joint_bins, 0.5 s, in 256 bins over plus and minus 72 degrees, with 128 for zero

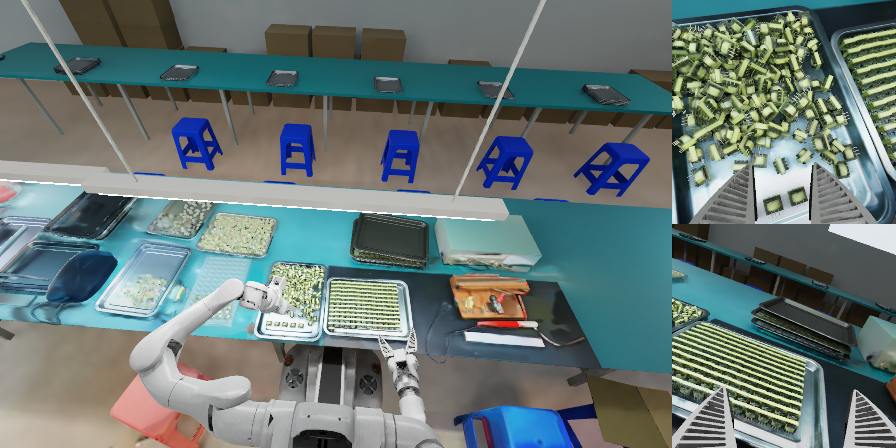R joints -156 5 5 -168 -20 -23 17, 365 -244 156, 93 4 -36, 15 -94 30, 119. L joints 36 78 47 -126 -145 56 63, 462 206 100, 34 -19 -92, -26 -96 10, 55. Camera -93 -12 1260, 68 3 -74, 7 -100 3

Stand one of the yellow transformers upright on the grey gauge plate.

128 128 128 128 128 128 128 253 48 116 224 130 123 102 128 87
